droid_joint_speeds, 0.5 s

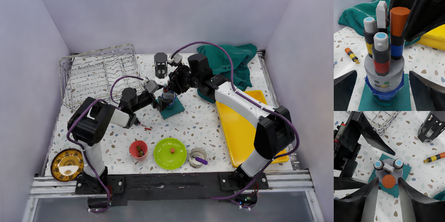R joints 33 94 77 -16 -16 -11, 377 -12 207, 52 67 -53, 79 -61 0, 32. L joints -26 109 41 67 34 2, 383 16 128, 51 -86 -2, -86 -51 -1, 83. Camera -178 23 961, 49 -1 -87, -3 -100 0

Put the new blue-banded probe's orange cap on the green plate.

[0.00, 0.00, 0.00, -0.01, -0.01, 0.00, 0.63, -0.05, 0.05, 0.08, -0.03, -0.05, 0.00, 0.02]
